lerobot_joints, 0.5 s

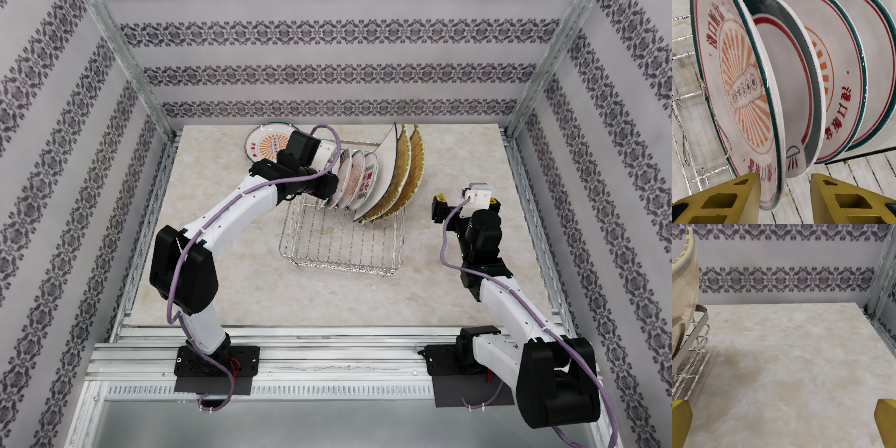R joints 4 58 22 22 9 1, 349 -301 187, 97 -8 -25, -7 -100 2, 93. L joints -29 102 88 -36 6 -7, 399 35 192, 50 -42 -76, -50 -85 15, 23. Camera -159 6 956, 50 1 -87, 0 -100 -1
{"right_j1.pos": 4.2, "right_j2.pos": 58.2, "right_j3.pos": 22.4, "right_j4.pos": 22.2, "right_j5.pos": 9.2, "right_j6.pos": 0.6, "right_grip.pos": 100, "left_j1.pos": -29.1, "left_j2.pos": 101.7, "left_j3.pos": 88.1, "left_j4.pos": -35.8, "left_j5.pos": 6.1, "left_j6.pos": -6.9, "left_grip.pos": 25}

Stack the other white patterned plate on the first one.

{"right_j1.pos": 4.2, "right_j2.pos": 58.2, "right_j3.pos": 22.4, "right_j4.pos": 22.2, "right_j5.pos": 9.2, "right_j6.pos": 0.6, "right_grip.pos": 100, "left_j1.pos": -29.2, "left_j2.pos": 105.8, "left_j3.pos": 89.2, "left_j4.pos": -31.3, "left_j5.pos": 5.5, "left_j6.pos": -8.1, "left_grip.pos": 24}
